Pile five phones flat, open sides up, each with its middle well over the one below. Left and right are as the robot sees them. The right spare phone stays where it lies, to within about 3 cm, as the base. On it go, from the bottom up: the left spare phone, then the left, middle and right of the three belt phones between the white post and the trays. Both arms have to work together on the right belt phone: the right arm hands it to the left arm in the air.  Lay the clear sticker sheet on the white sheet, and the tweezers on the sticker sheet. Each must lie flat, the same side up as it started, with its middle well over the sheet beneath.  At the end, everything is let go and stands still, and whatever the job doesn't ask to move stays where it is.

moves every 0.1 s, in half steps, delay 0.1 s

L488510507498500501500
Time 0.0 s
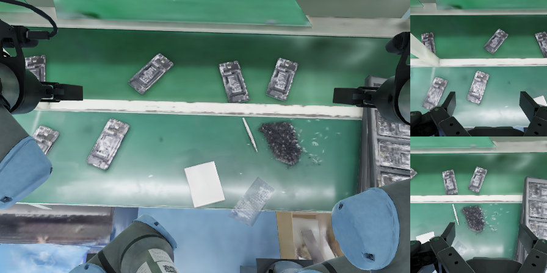C569 R578634323501587550600501495087 L429639326503589546600498497088

L455538521493504504500
L409580543486508508500
L368626555478514510500
L341666556475516512500
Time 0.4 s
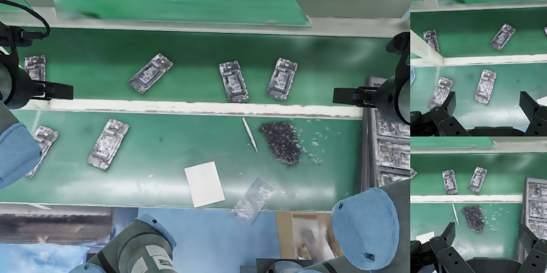C569 R578634323501587550600501495087 L416651333501592539600502492088

L331702543470520512500
L334728523467524510500
L350744500465526506500
L373742478468526504500
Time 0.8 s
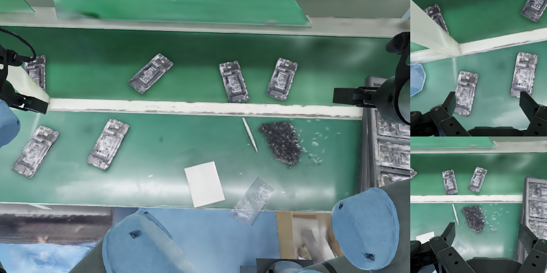C569 R578634323501587550600501495087 L385692338499598519597505477088

L402726461471524502500
L429694453475522500500
L455648457478518498500
L476592470487512498500
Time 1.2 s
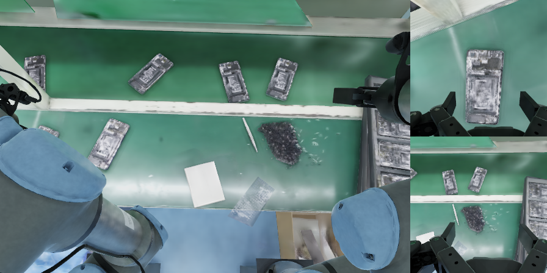C569 R578634323501587550600501495087 L370729331500600502593501463088

L490540487495504499500
L498510497
hold
hold
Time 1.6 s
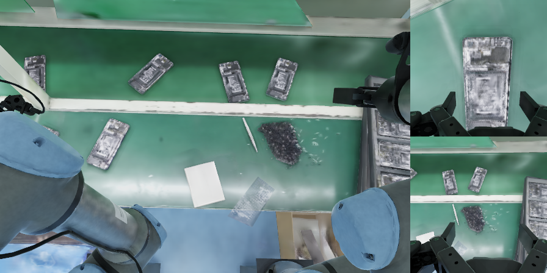C569 R578634323501587550600501495087 L369734329501600500592500461088

hold
L500512500
L500524500
L502534499
L504534500
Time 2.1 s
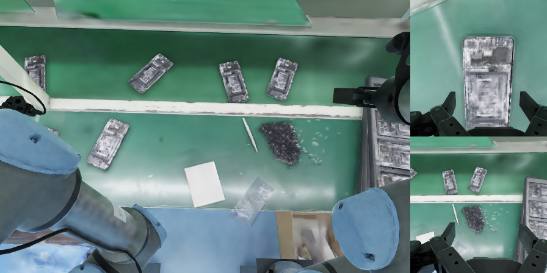C569 R578634323501587550600501495087 L369737329500600500592500461088

L504526500
L503516501
L500510500
L500508500
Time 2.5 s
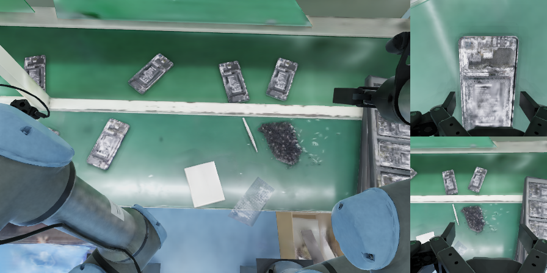C569 R578634323501587550600501495087 L370741329500600500592500461088

L502504499
L502502499500500500460
L502500499500500500460
L500500500500500500460
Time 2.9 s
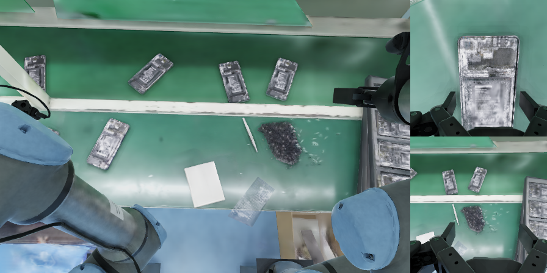C569 R578634323501587550600501495087 L370741329501600500592500461075

L500500500500500500460
L500500500500500500460
L500500500500500500460
hold
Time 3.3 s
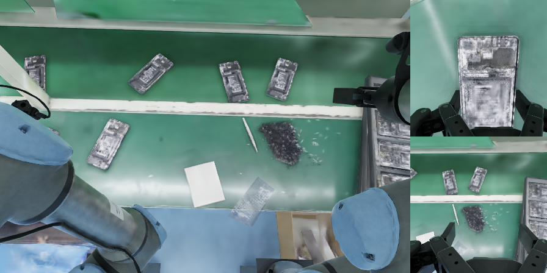C569 R578634323501587550600501495087 L370741329501600500592500461075

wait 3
L500478500
L500456500
L525422504
L554406506
L545432506
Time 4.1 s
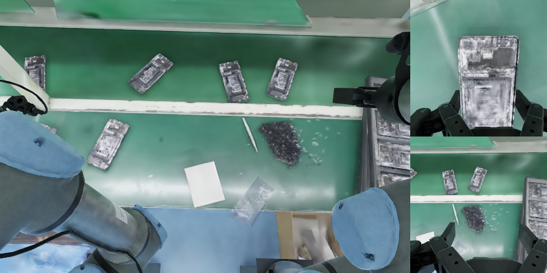C569 R578634323501587550600501495087 L374730329501600500592499461075

L518472503
hold
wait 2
L521502509
L577512525
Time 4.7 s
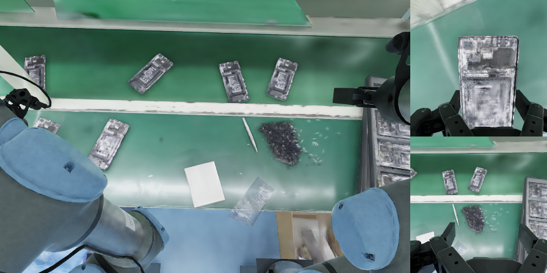C569 R578634323501587550600501495087 L377726330500600500592500461075

L651524538500498500490
L705530537500496500490
L721530519
L694526502500496500490
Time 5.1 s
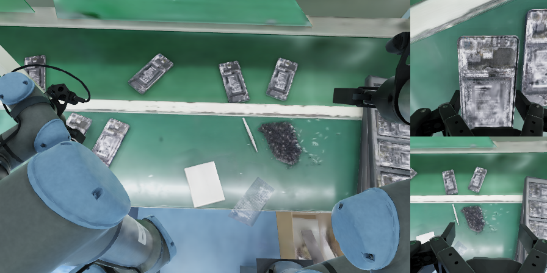C569 R578634323501587550600501495087 L410731336501600500593499463075

L631518492
L559508494
L513502499
hold
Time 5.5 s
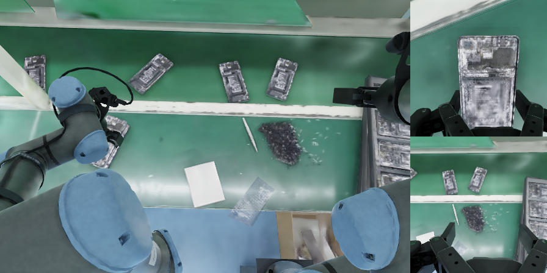C569 R578634323501587550600501495087 L426734335501600500593499464075

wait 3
L500510500
L500524500
L501522497
L501516497
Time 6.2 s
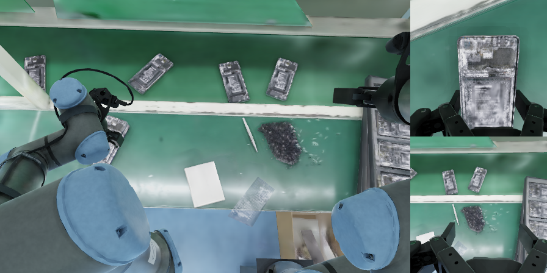C569 R578634323501587550600501495087 L426737336500600500593500464075

L501510497
L502510499500500500514
L501506497500500500513
L501504497500500500513
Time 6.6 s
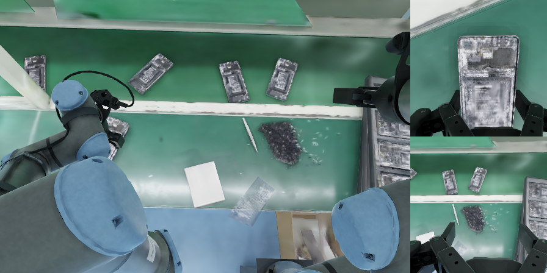C569 R578634323501587550600501495087 L426738336500600500593500464079

L501504497498500501509
L501480497
L502458499
L510422526
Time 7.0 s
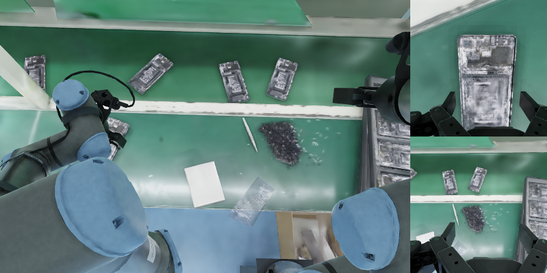C569 R578634323501587550600501495087 L426735335500600499593500464088

L523408552
L519432545
L507474517
hold
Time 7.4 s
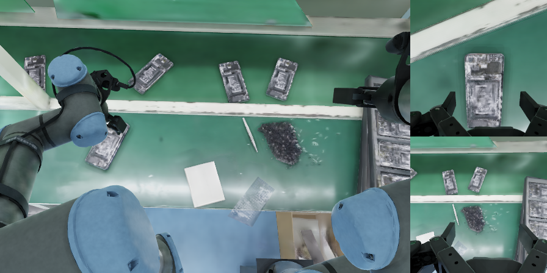C569 R578634323501587550600501495087 L429723342500600500593500464088

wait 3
L503500514500502500500
L508498555500508500500
L519500611500516500500
L536510659500524500500
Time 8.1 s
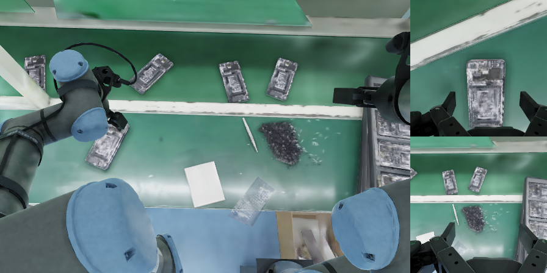C569 R578634323501587550600501495087 L430723351500600500592500460088

L557524689500528500500
L579540699500530500500
L595554687499528498500
L601562661499526498500
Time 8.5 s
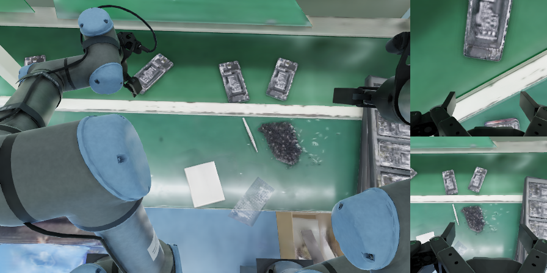C569 R578634323501587550600501495087 L443729386500600500583500444088

L592558625500522500500
L564542576500514500500
L529520532500506500500
L507506505
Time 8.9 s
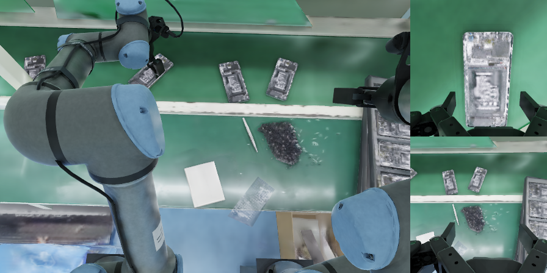C569 R578634323501587550600501495087 L456737403500600500577500436088

hold
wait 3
L503512501
L504522502
L504534502
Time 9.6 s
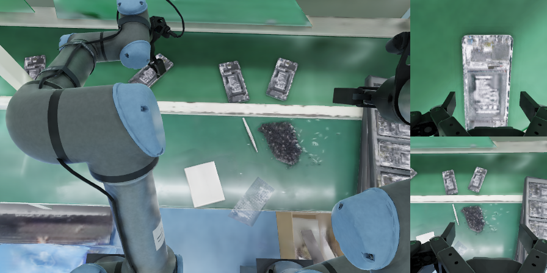C569 R578634323501587550600501495087 L456739403500600500577500436088

L504534502
L501524502
L500516500
L500510500
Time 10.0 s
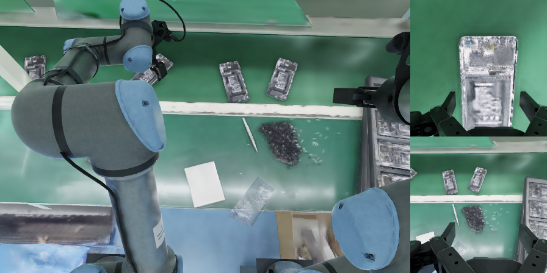C569 R578634323501587550600501495087 L456743404500600500577500436088

L500510500
L500506500
L500502500500500500460
L500502500500500500460
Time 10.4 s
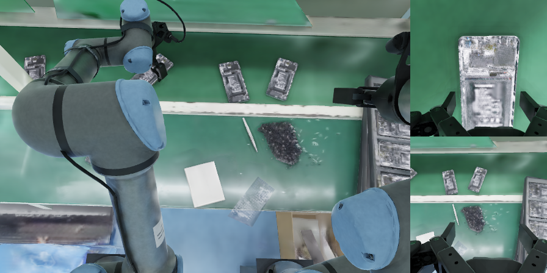C569 R578634323501587550600501495087 L456744404500600500577500436088

L500502500500500500460
L500502500498500501460
L499502498498500501460
L499502498500500500460
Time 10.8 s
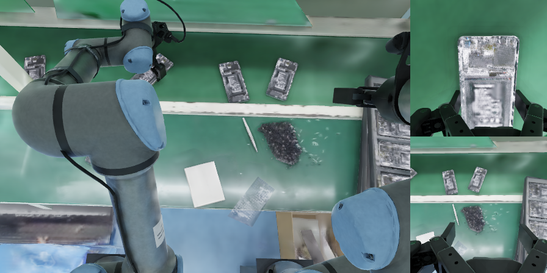C569 R578634323501587550600501495087 L456744404500600500576500436075

hold
hold
hold
hold
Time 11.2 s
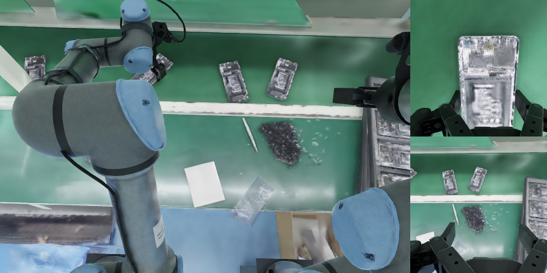C569 R578634323501587550600501495087 L456744404500600500576500436075

L499478498
L499456498
L488422475
L478404453
L481430458
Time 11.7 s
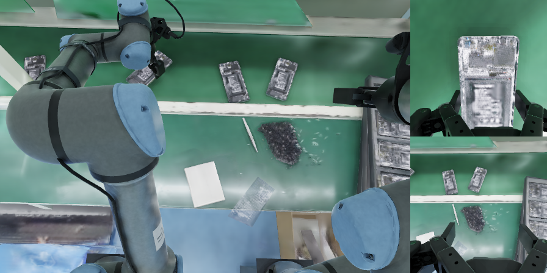C569 R578634323501587550600501495087 L455733399500600500577500436075

L493470483
L500498500
hold
L491498492
L471496468500496500490
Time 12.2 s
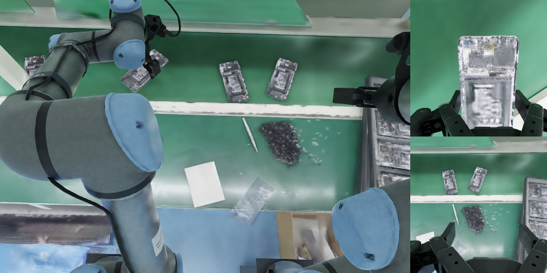C569 R578634323501587550600501495087 L454729397500600500576500436075

L445492435500488500490
L423488401500482500490
L413490372500478500490
L413494352500476500490
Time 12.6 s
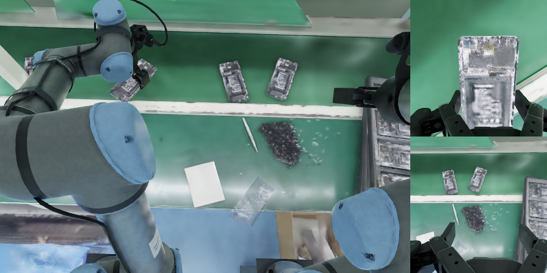C569 R578634323501587550600501495087 L441728380500600499582499443075

L421500338500476500490
L435506334501476502490
L454512342503478501490
L470516363503480501490
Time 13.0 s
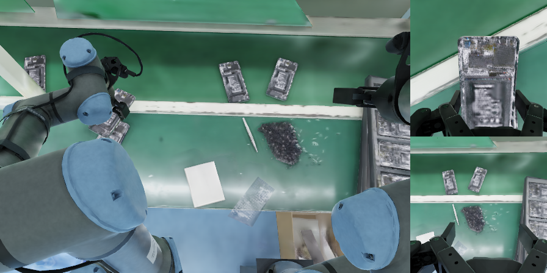C569 R578634323501587550600501495087 L429730350500600500590500456075

L482514393500484500490
L492508433500490500490
L495502471
L497500495
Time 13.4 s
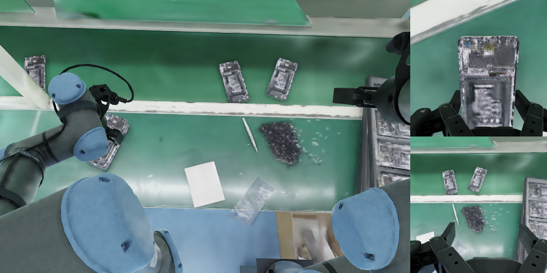C569 R578634323501587550600501495087 L427732335500600500593500463075

hold
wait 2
L500512500
L500524500
L499522498
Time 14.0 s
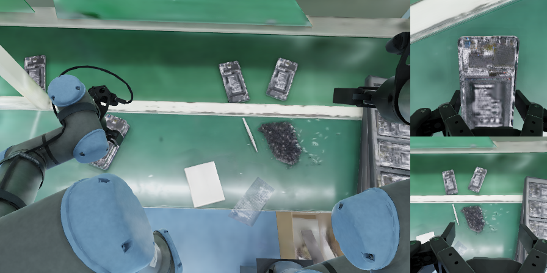C569 R578634323501587550600501495087 L426734335500600500593500463075

L500514500
L500510500
L502510499500500500514
L502506499500500500513
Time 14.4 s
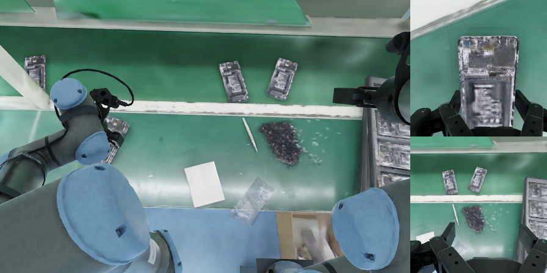C569 R578634323501587550600501495087 L426736335500600500593500463075

L502502499500500500513
L502500499500500500509
L500478500
L500456500
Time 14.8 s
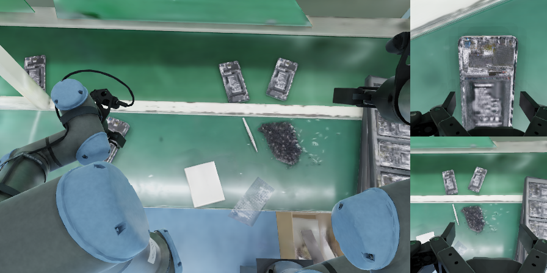C569 R578634323501587550600501495087 L427736335500600500593500463088

L523424517
L548408528
L542432525
L517472509
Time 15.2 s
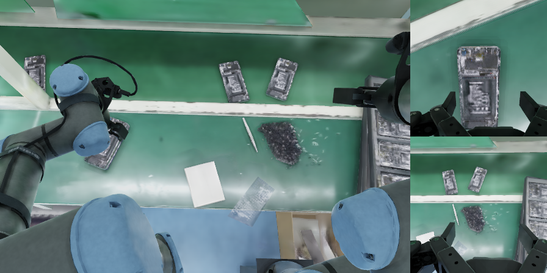C569 R578634323501587550600501495087 L433721339500600500593500463088

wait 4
L501500506
L508498518500496500500
L520494539500492500500
L534492559500488500500
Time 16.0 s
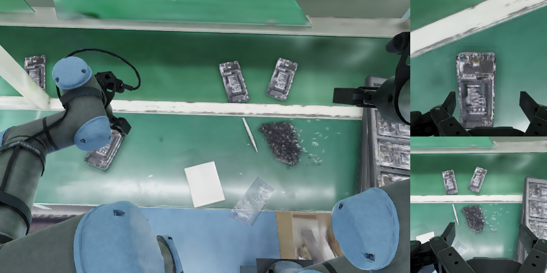C569 R578634323501587550600501495087 L433721341500600500594500465088

L548492576500484500500
L563494591500482500500
L578498601500480500500
L595504607500478500500
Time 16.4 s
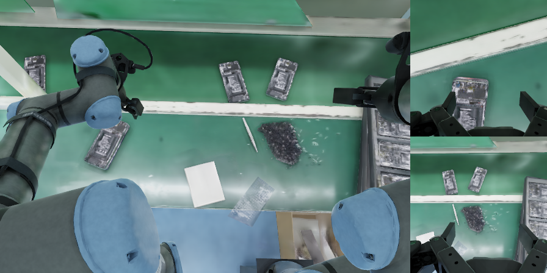C569 R578634323501587550600501495087 L443720355500600500597500475088

L613508609500476500500
L630514608499474498500
L646520603497474499500
L659526593498474501500
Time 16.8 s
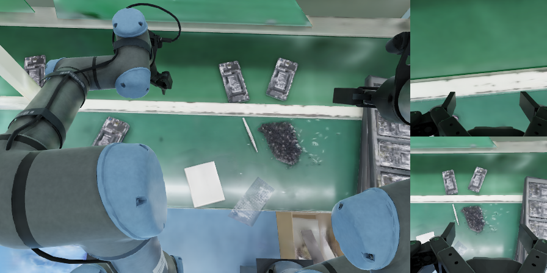C569 R578634323501587550600501495087 L467722378500600500600500492088

L667530582500474500500
L669534567500474500500
L669538554500476500500
L664540538500478500500
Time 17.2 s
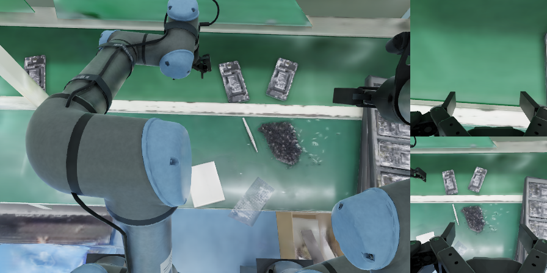C569 R578634323501587550600501495087 L498728391500600500600500509088

L651540527500480500500
L632536517500484500500
L611530508500486500500
L583524504500490500500
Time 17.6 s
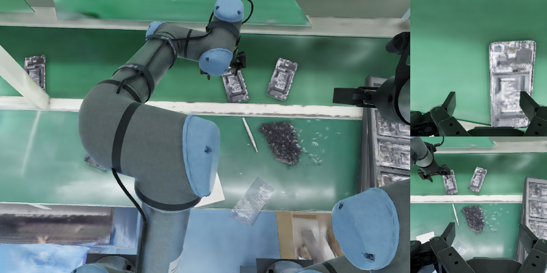C569 R578634323501587550600501495087 L523735395500600500598500520088

L551514501500494500500
L523506501
L506500499
hold
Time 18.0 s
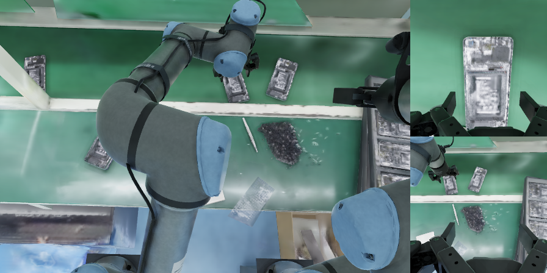C569 R578634323501587550600501495087 L530737395500600500597500523088

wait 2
L500512500
L501524502
L501534502
L500536500
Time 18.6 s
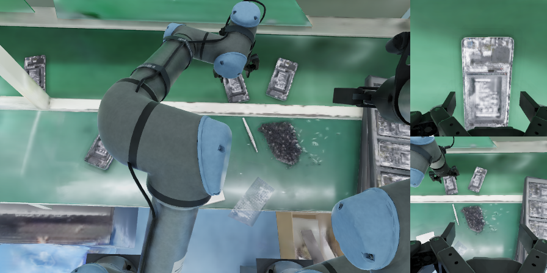C569 R578634323501587550600501495087 L530740395500600500597500522088

L500524500
L500516500
L500510500
L500506500
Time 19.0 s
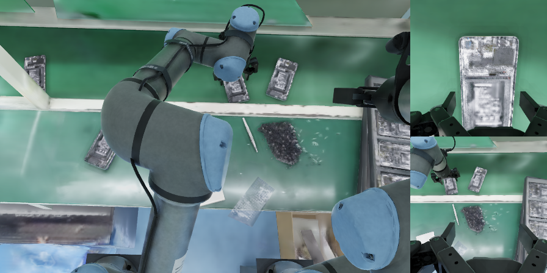C569 R578634323501587550600501495087 L530744396500600500597500522088

L499504498
L499502498500502500460
L500502500500502500460
L500500500500502500460
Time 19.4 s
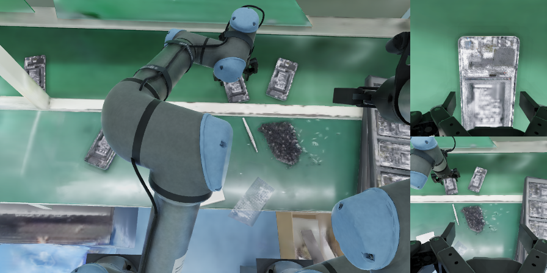C569 R578634323501587550600501495087 L530744395500600500598500522075

L500500500500500500460
L500500500500500500460
L500500500500500500460
hold
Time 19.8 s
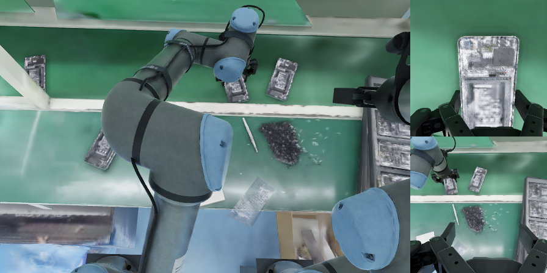C569 R578634323501587550600501495087 L530744395500600500598500522075

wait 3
L500478500
L500456500
L476422486
L453402474
L457430476
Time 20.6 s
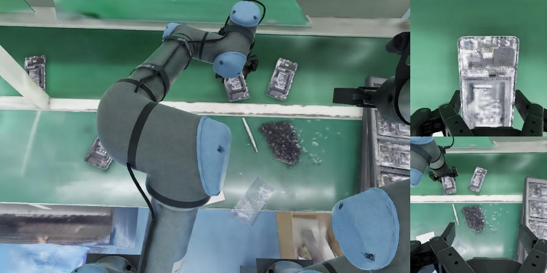C569 R578634323501587550600501495087 L526733393500600500598500522075

L482470492
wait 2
L493498499
L472496500500504500490
L442492499500508500490
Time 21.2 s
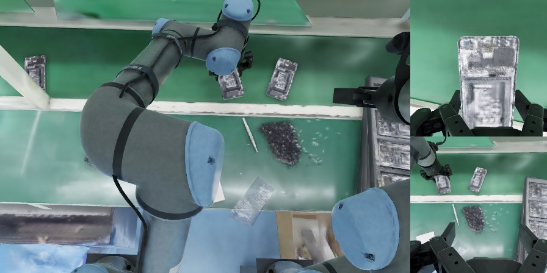C569 R578634323501587550600501495087 L522729392500600500598500521075

L408488497500512500490
L381486489500514500490
L360484481500516500490
L344484469502520499490
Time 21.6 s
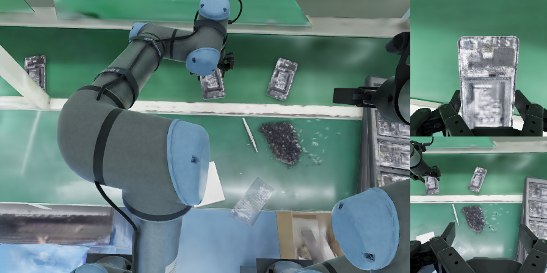C569 R578634323501587550600501495087 L502728390500600499599500513075

L335486456502522499490
L329488443500524500490
L332490428500524500490
L337494416500526500490
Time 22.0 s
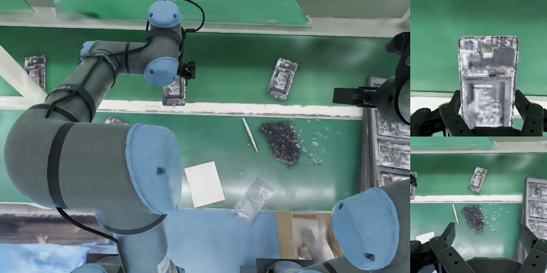C569 R578634323501587550600501495087 L471726380500600499600500498075

L346498404502526499490
L361500397502526499490
L377504393502524499490
L395506392500524500490
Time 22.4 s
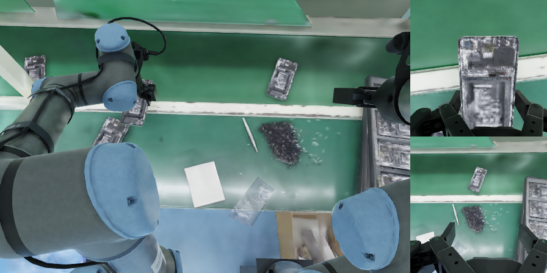C569 R578634323501587550600501495087 L445726361500600500598500481075

L411510396500522500490
L428510403500520500490
L443512415501516502490
L458510430501514502490
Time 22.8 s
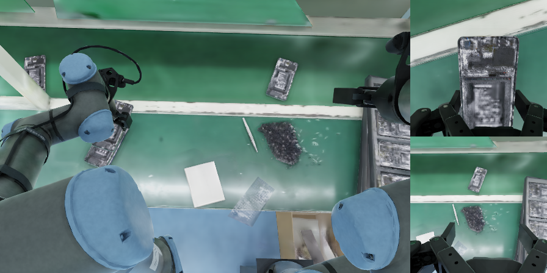C569 R578634323501587550600501495087 L430729342500600499595499468075

L470508448500510500490
L484504468502506499490
L495500487
hold
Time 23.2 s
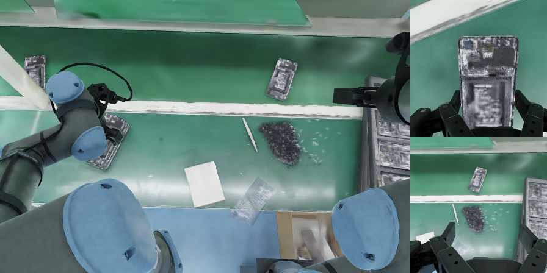C569 R578634323501587550600501495087 L427730335500600500593500464075

hold
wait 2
L500510500
L500524500
L500522500
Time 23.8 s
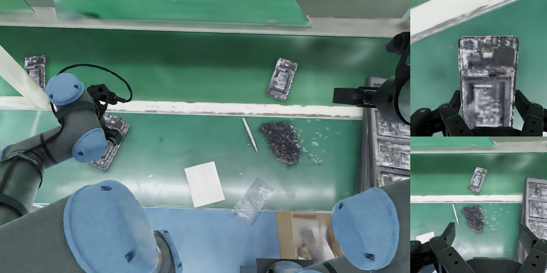C569 R578634323501587550600501495087 L426731335500600500593500464075

L500516500
L500510500
L500510500500500500514
L500508500498500501513
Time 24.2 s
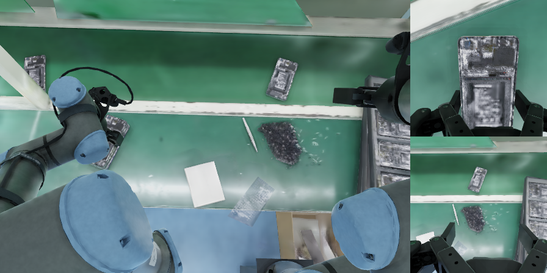C569 R578634323501587550600501495087 L426734335500600500593500464075

L500504500498500501513
L500502500500500500510
L499478498
L500456500
